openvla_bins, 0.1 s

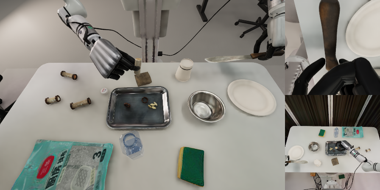R -16 -94 393, 95 -8 29, 27 63 -73, 19, tips -32 95 115, -51 112 136, -39 71 78, -49 76 61, -64 78 50. L 465 -159 491, -30 49 82, -2 86 -52, 23, tips 20 95 120, 42 117 141, 33 73 79, 47 77 69, 61 81 58. Camera 469, -4 -54 -84

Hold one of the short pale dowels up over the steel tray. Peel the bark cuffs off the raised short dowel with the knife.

132 125 128 135 141 123 0 128 128 128 128 128 128 128 128 128 128 128 128 128 128 128 134 134 142 129 123 124 0 128 128 128 128 128 128 128 128 128 128 128 128 128 128 128
